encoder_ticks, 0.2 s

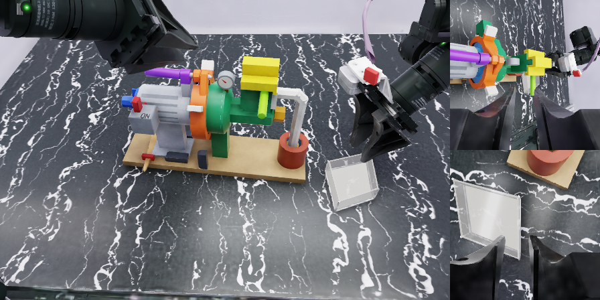R joints 2 112 74 -69 -43 -111, 302 -207 52, -22 66 -71, 95 31 -1, 32. L joints -37 63 58 -23 -3 -53, 268 76 264, 74 -50 -45, -6 -72 69, 25. Camera -104 -8 483, 67 5 -74, 6 -100 -2
2068,3318,2895,1265,1559,783,32,1625,2767,2713,1784,2013,1448,25

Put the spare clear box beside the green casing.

2075,3326,2872,1307,1554,793,32,1625,2767,2713,1784,2013,1448,24
